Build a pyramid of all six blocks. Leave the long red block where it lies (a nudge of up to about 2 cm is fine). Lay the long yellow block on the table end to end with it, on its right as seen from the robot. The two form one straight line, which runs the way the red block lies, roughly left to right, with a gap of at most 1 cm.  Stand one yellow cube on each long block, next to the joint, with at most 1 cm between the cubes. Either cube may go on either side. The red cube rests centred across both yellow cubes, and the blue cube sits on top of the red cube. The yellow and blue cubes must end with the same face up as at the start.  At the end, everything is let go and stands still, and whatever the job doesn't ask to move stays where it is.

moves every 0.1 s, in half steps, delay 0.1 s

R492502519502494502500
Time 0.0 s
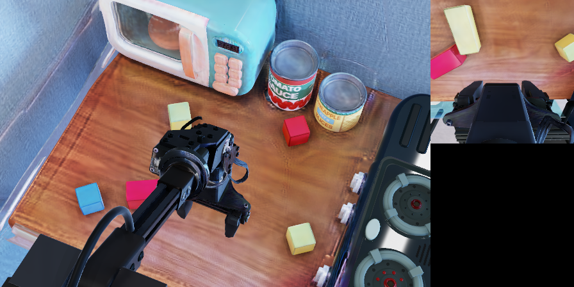C563 R500701325498599489408502539052

R477502538504486504500
R470500556506484502500
R465494563510482503500
R467494558508482503500
R472496546506484502500
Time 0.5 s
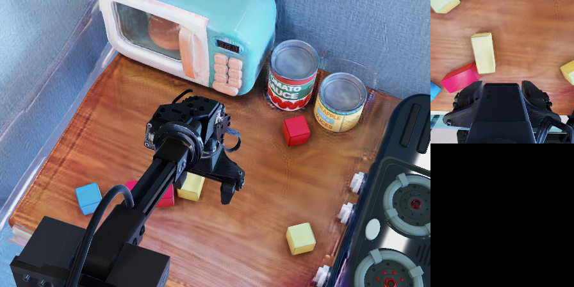C563 R498701338500600496405501531052

R475504536506488502500
R478508526504490502500
R480510523504490502500
R482506521506492502500
R483504513504494502500
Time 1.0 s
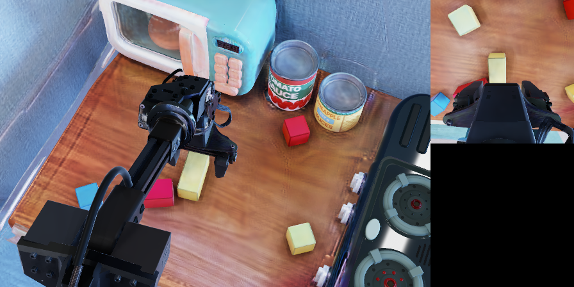C563 R496702345500600500403500526052

R486506503
R486510499
R484514495
R487516493498496504500
R485516491496496504500
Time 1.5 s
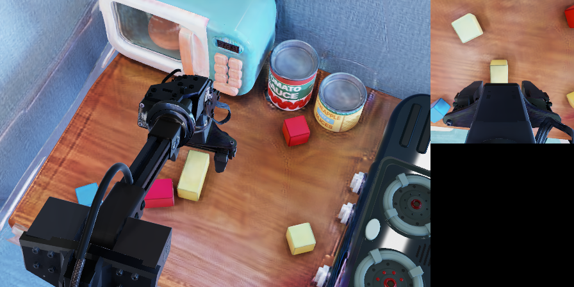C563 R496704347501600502403500525052

R487510493
R486504497
R486502497
R486502497
R486500497
R486502497
R490500497
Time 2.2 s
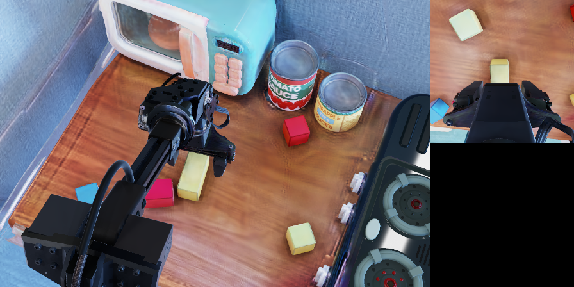C563 R495705346500600500403500524052

R492498499
R496498500
hold
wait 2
R506508502502502500500
R513512507504504498500
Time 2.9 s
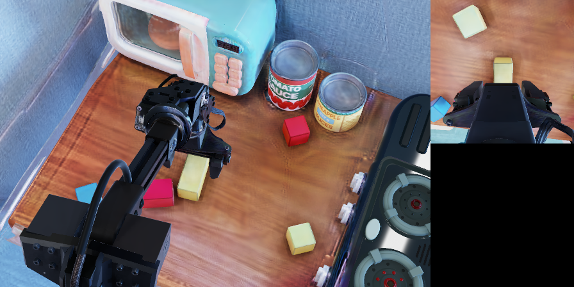C563 R495706346499600501403499523052

R512526503
R504536498498500500500
R504530494
R502522496
R502520498
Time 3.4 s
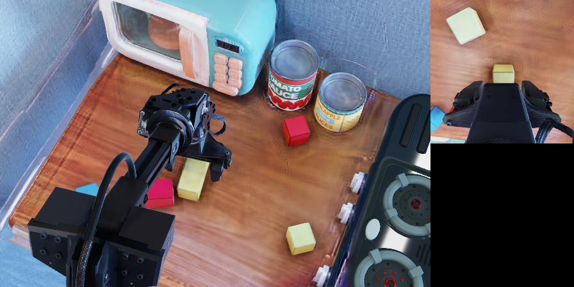C563 R495711347500600502403499523052

R502512498498502500460
R502506498498500500460
R502502498498500500463
R504502498498502500473
R502502498500502500473
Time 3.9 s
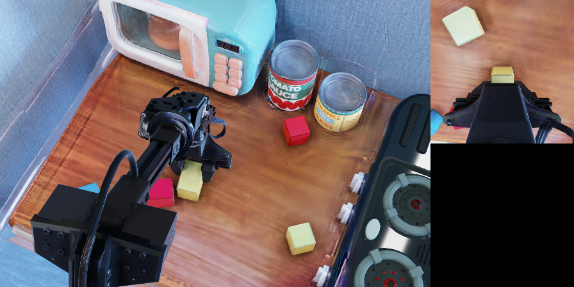C563 R495713347499600502403499523029

R502502498500502500473
R504484498
R502464500
R502470500
R504482502
R504492502
R504492502
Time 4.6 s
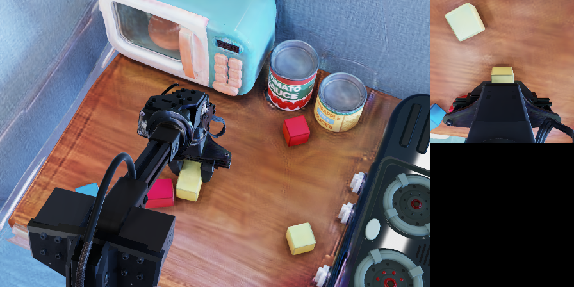C563 R495710346499600500403499523029

R504492502
R504494500
R502494500
R502496500
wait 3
R502502494
R505506486
R514504477502516500490
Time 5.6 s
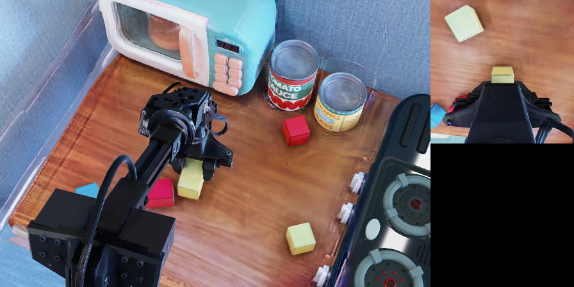C563 R496709346499600501403499524029

R520500469502532500490
R516498479502540498490
R509502493502538498490
R502504498500534500490
R502504496500536500490
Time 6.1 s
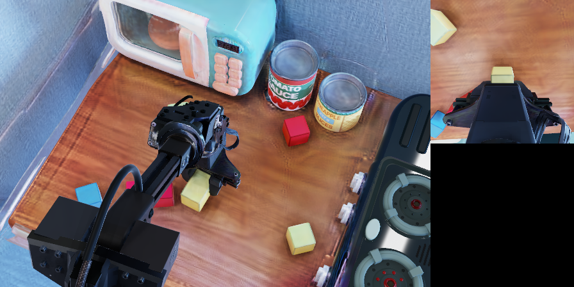C563 R498709341500600502416499554029

R504504494500536500490
R504504494500536500490
R502504494500536498490
R502502494500536498490
R504502496502536498490
